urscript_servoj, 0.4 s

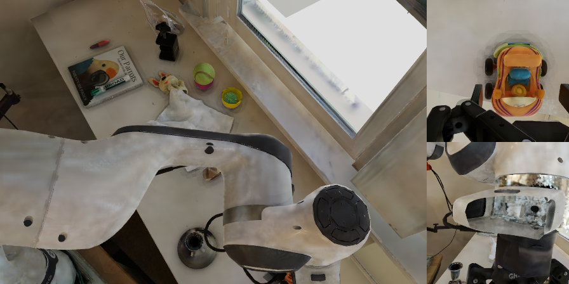R joints -24 10 -25 -111 6 121 41, 400 -440 93, 1 -1 -100, 100 -4 1, 87. Camera 234 -392 812, 33 30 -90, 65 -76 -1
servoj([-0.4252, 0.1685, -0.4329, -1.9439, 0.0968, 2.1121, 0.7187])
rq_move(1)

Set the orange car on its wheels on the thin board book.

servoj([-0.4384, 0.2646, -0.4196, -1.9642, 0.1505, 2.2060, 0.7123])
rq_move(0)
